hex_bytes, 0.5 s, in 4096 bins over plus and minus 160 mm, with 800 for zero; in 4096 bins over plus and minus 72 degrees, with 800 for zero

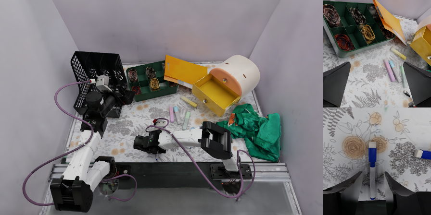R -38 926 312, 5 87 50, 100 0 -10, 36. L -187 697 505, 39 18 90, 83 -49 -26, 90. Camera 955, -2 86 52, 100 2 0

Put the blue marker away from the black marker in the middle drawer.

7FD8088058008008009AE800800800800800800000
